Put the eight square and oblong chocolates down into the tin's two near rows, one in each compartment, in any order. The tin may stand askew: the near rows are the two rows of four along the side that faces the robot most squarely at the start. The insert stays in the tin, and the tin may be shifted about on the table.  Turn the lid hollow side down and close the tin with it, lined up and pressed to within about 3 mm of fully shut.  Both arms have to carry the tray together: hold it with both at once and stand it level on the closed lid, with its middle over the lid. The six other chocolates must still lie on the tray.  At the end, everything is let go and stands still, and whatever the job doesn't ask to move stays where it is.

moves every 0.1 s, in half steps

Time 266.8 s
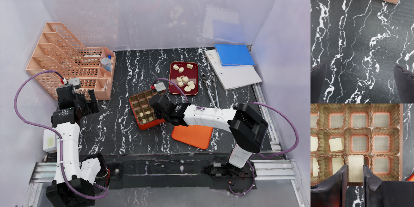C559 R493718374469565569593505537020 L410699364482571568597500526092

R502504498
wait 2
R502512498499500496500
R502522498497500494500
R502532498497500493500
R502540498494500491500
R501548496494500489500
R501554496493500487500
R501544496494500489500
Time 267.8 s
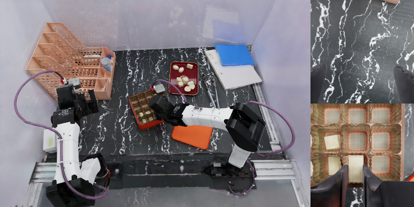C559 R494722374471568568593502537020 L410699364482571568597500526092

R501532496497500493500
R500524498497500494500
R500520498
R500520498
R500518498
R500518498
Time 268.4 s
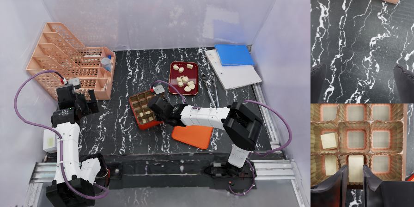C559 R494724373473569567593501537020 L410699364482571568597500526092

R498512498
R498504498
hold
R496496499
R498496498
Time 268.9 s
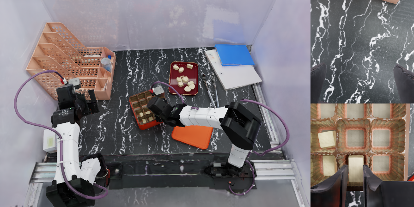C559 R494726373473570566593500537020 L410699364482571568597500526092

R498496500
R498496500
R498496502
R498496502
R498496502
R498496502
R498496502
R498496502
R498496502
R498496502
R498496502
R498496502
R498496502
R498496502500500502514
R498496502500500502506
R498496502
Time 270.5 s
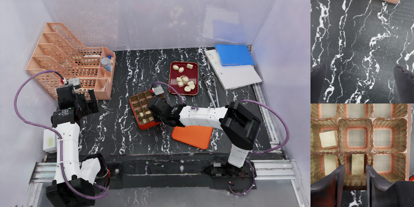C559 R494726373473570566593500537029 L410699364482571568597500526092

hold
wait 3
R498480502503500506500
R496460503506500509500
R497432507509500517500
R498404511514498522500
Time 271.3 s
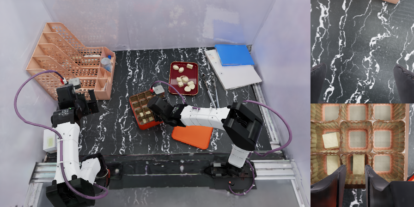C559 R493722373471568567593503537026 L410699364482571568597500526092

R518410539514498520500
R535432566511494512500
R562466610507492503500
R575490634505486493500
R573500643504480491500
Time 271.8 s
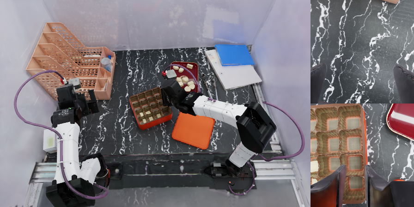C559 R505711391470562572594507533026 L410699364482571568597500526092

R565512644504474491500
R560536639502470489500
R559554635502468489500
R550564621504470489500
R539568608505472493500
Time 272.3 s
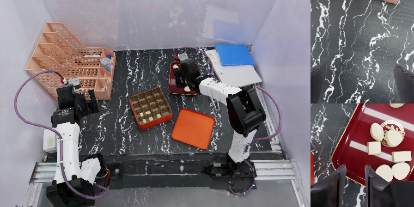C559 R522719419471565570593502537026 L410699364482571568597500526092

R522554579505474495500
R510538561507476497500
R494514534508478500500
R487500519508482500500
R485496509507486503500
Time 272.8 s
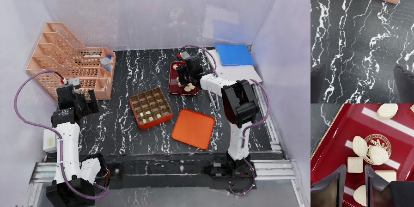C559 R526726428467565569590499543026 L410699364482571568597500526092

R487498507504488501500
R489500506504490501500
R491502504502490502500
R493504503502492502500
R496506503
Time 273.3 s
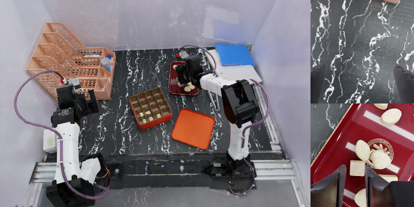C559 R524725429464563569588499547026 L410699364482571568597500526092

R500504502
hold
hold
hold
hold
hold
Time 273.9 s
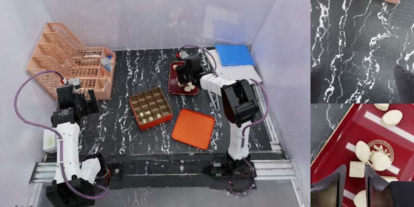C559 R524725429463563568588499548026 L410699364482571568597500526092

R501518496496506499513
R503532493493510497513
R504550491489510496510
R508562486487512494500
R508560486487512494500
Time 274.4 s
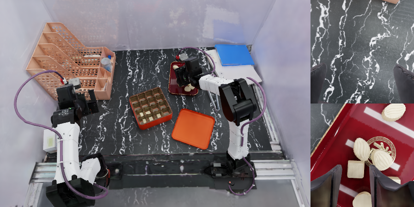C559 R525731429465566567588499547038 L410699364482571568597500526092

R508552486487510496500
R504536487491508498500
R502524489493506497500
R502516489496506499500
R500512490496506499500
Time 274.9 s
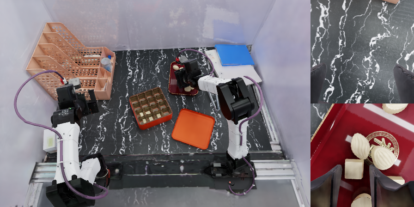C559 R526735428467568565589500546038 L410699364482571568597500526092

R500512490496506499500
R502512489496506499500
R500512490496506499500
R500512490
R500512490
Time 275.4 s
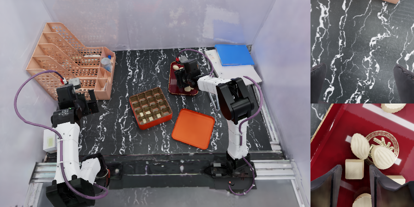C559 R525735428468568566590500543038 L410699364482571568597500526092

R502512491
R504512491
R505510493
R503508495
hold
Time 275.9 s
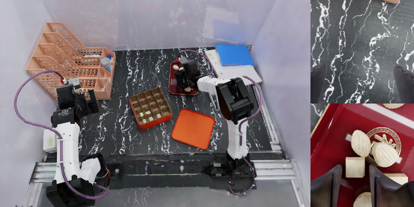C559 R526736427469569565591500543038 L410699364482571568597500526092

hold
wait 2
R500500498500498500494
R500500498500498500494
R502500498500498500488
R502498500500500500488
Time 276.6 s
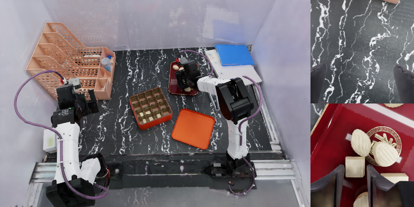C559 R526737427469569565591500543031 L410699364482571568597500526092

R500498500500500500488
R500498500500500500488
R500498500500500500494
R500498502500500500494
R500498502500500500494
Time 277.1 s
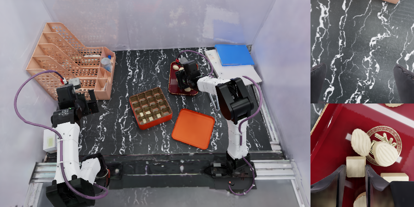C559 R526737427469570565591500543026 L410699364482571568597500526092

R500498500500500500504
R500474500
R500452500
R497416493
R491382485498500498500
R468362461496502499500
R446356441496502501500
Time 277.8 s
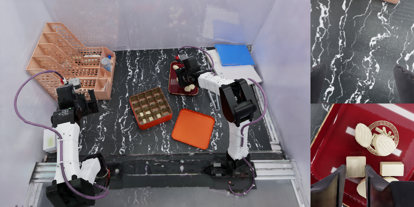C559 R525727424471573561590500543026 L410699364482571568597500526092

R424382403489504498500
R419414375481508496500
R419440369476512494500
R422450373476514494500
R423458387481516496500
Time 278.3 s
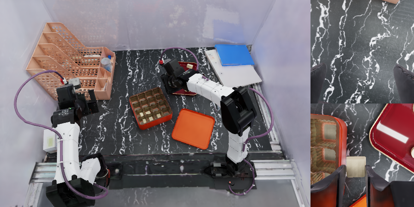C559 R506717401472582551589502545026 L410699364482571568597500526092

R419460400485518497500
R420476416489518498500
R425496427491516498500
R447524449493516497500
R469536467495514495500
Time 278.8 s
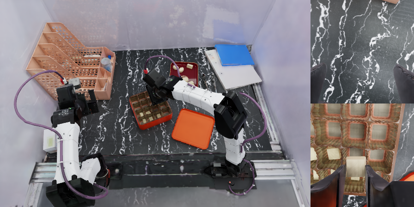C559 R490716384475586545590504543026 L410699364482571568597500526092

R488520490500514498500
R498504502502512500500
R501498506502508500500
R501498506502506500500
R501498506504506499500
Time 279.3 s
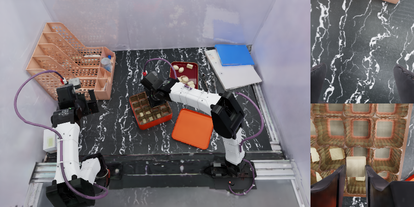C559 R489718383476586545592504539026 L410699364482571568597500526092

R501498506504506499500
R501498504
hold
hold
hold
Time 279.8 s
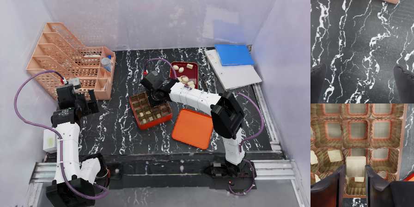C559 R490718383478585547593503537026 L410699364482571568597500526092

hold
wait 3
R498510500498498498500
R500520500495498497500
R500528498495498495500
R500532498495498495500
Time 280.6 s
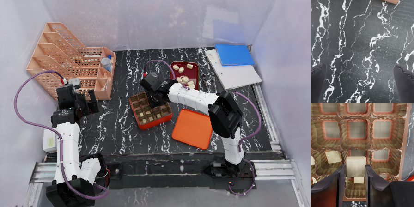C559 R490721383480587546593502537026 L410699364482571568597500526092

R502530498495498495500
R502528498495498495500
R500520498
R500512498
hold
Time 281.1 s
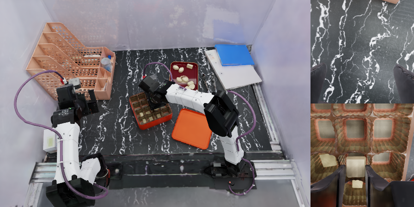C559 R490726383483588544593500537026 L410699364482571568597500526092

hold
hold
hold
R498498498500498502514
R498498498500498502505
hold
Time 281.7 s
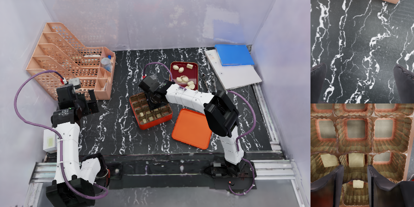C559 R490726383483588544593500537032 L410699364482571568597500526092

hold
hold
hold
hold
R500482500501498504500
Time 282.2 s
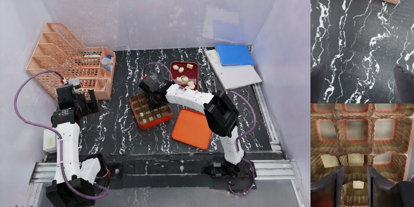C559 R490726383483588544593500537031 L410699364482571568597500526092

R498466500503498507500
R498438502509498513500
R499412506511498516500
R521412526511498516500
R542424547511498512500
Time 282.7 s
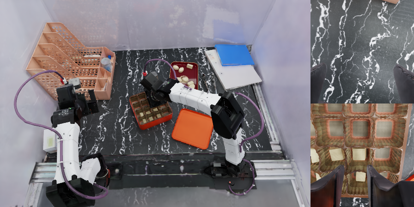C559 R490717383476585547592505539031 L410699364482571568597500526092

R576454577505496503500
R606478604499496496500
R620490613497494493500
R620492615496490491500
R612500613496486491500
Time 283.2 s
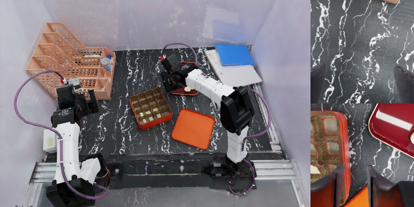C559 R510713404478585548593503536031 L410699364482571568597500526092

R609516609494482489500
R609542601489482488500
R609556597489482488500
R596560585490484490500
R582558576492484491500
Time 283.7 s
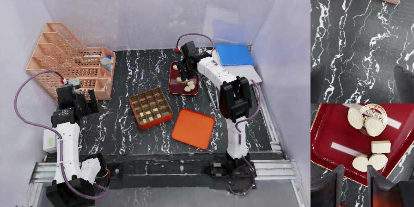C559 R532722424482588544592499540031 L410699364482571568597500526092

R558544558493486495500
R541530545495488497500
R521514524496490499500
R512502510498492500500
R507498503
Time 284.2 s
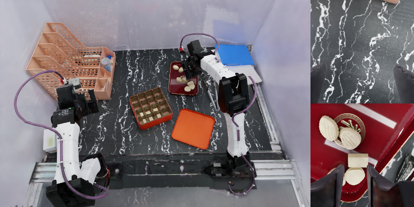C559 R538727430482589542589497545031 L410699364482571568597500526092

R507496503
R507496503
R507498503
R507496503
R505498503
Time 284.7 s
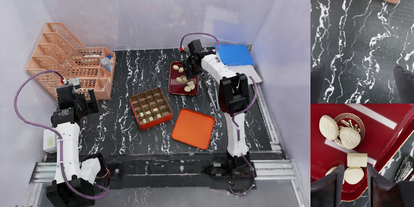C559 R538726431481589542589498546031 L410699364482571568597500526092

hold
R500506498
R499508496
R500504498
hold
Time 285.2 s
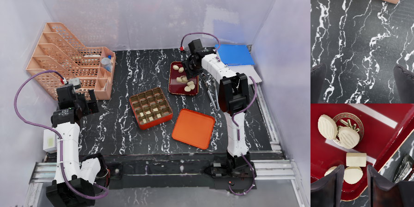C559 R538727431481589541589498546031 L410699364482571568597500526092

hold
hold
R500516498496502499516
R502530498493504497516
R503546495489504496512
R504554491487504496500
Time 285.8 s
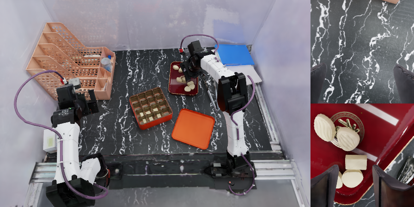C559 R539731430482591538589499546046 L410699364482571568597500526092

R504548491489504496500
R503538493491504498500
R503520495496504499500
R502510498
hold
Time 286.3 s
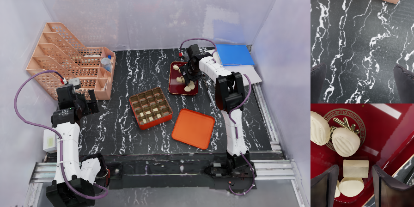C559 R539737429483593533589500546046 L410699364482571568597500526092

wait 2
R502502500500504500494
R502500500500504500494
R502502500500504500488
R502502500500502500488
R502502500500502498488
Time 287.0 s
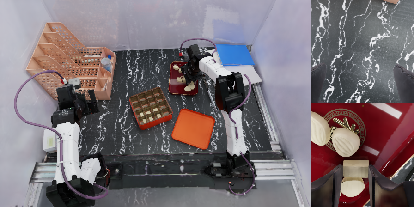C559 R539737429483593533589500545034 L410699364482571568597500526092

R502502500500502498488
R502502500500502498494
R502500500500500498494
R500500500500500500494
R500500500500500500504
R500478498
R500454498
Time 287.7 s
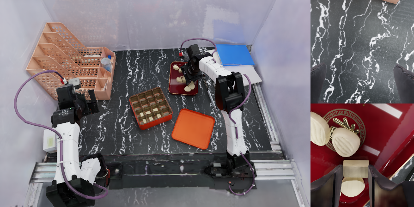C559 R539737429483593533590501544034 L410699364482571568597500526092

R493422487
R483394477
R462398440500502500500
R441402408498502500500
R413410376498502500500
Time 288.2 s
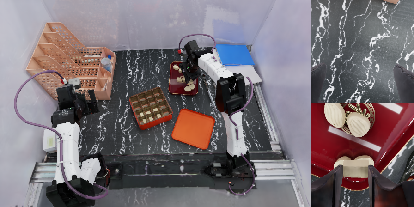C559 R537728425485594532591500542034 L410699364482571568597500526092

R401426358
R404446354496506501500
R413458354494510501500
R421462365494514501500
R423464368496514501500
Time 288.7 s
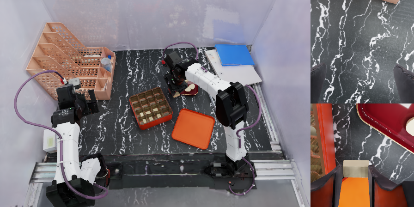C559 R514718396484594529590502544034 L410699364482571568597500526092

R432478379496514499500
R439492388496514499500
R462510418498514498500
R483520444500512498500
R499510474502510500500
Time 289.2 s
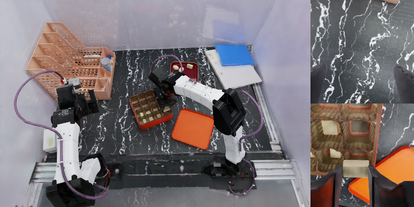C559 R503721378487596525591502541034 L410699364482571568597500526092

R499492494507508503500
R497480505509504506500
R496478503507502507500
R498478500507500505500
R500478500507500505500
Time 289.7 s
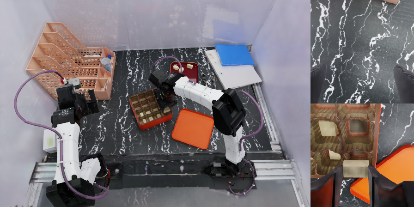C559 R503722378488596526593502538034 L410699364482571568597500526092

R500480500507500503500
R500488500
hold
R498506498
R500508498
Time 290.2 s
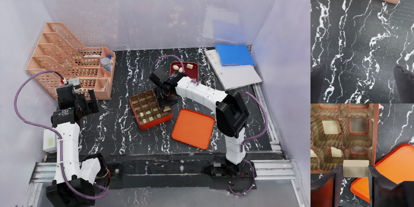C559 R503719378486595529593502538034 L410699364482571568597500526092

R500506498
R500506500
R500506500
R500506500
R500506500
R500506500
R500506500
R500506500
R500506500
R500504500
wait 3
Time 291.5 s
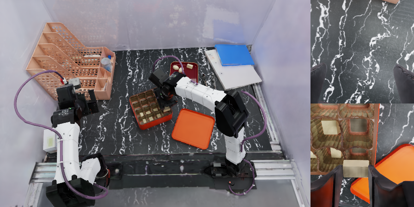C559 R503720378487595528593502538034 L410699364482571568597500526092

hold
R502506498498500498500
R502516498495500497500
R504524497495500495500
R503530495493500493500
R503520495495498497500
R502510498
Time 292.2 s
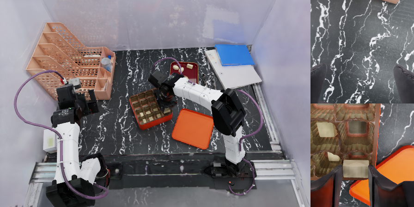C559 R503724378489596526593500538034 L410699364482571568597500526092

R502506498
R502504498
R502504498
R502504498
R502504498
R502504498
R502504498
R502504498
R502504498
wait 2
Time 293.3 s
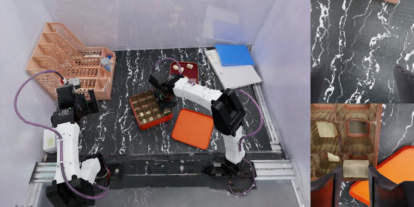C559 R503724378489596525593501538034 L410699364482571568597500526092

hold
hold
R502500500500500498514
R502498500500502498506
hold
hold
